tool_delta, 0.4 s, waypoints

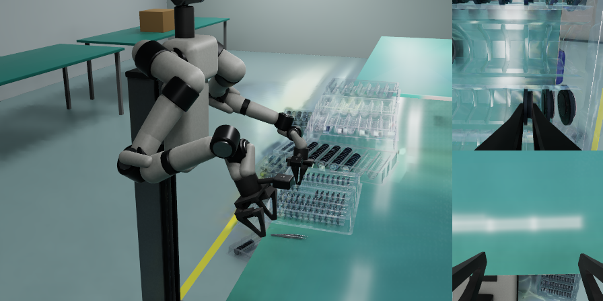R 101 601 1117, 43 89 -17, -37 0 -93, 89. L 278 791 1807, -7 97 -23, -95 1 31, 9. Base. Camera 830, 0 34 94, 100 0 0

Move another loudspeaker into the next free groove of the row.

R500500500500500500501 L501500498500500500515
